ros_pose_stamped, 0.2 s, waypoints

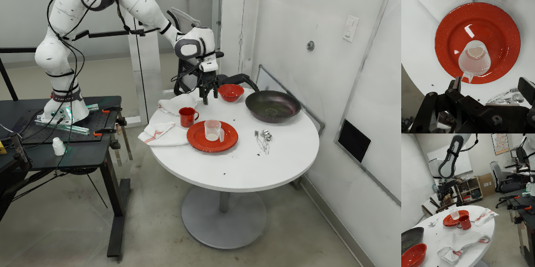R 685 -74 207, 11 -18 -98, 61 79 -8, 88. Camera 544 -1257 911, 6 80 -60, 100 -7 0
pose: {position: {x: 0.6852, y: -0.0743, z: 0.2067}, orientation: {x: 0.318, y: 0.942, z: -0.068, w: 0.080}}
gripper: {position: 0.0876}

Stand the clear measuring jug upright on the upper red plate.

pose: {position: {x: 0.6820, y: -0.0756, z: 0.2094}, orientation: {x: 0.318, y: 0.941, z: -0.073, w: 0.087}}
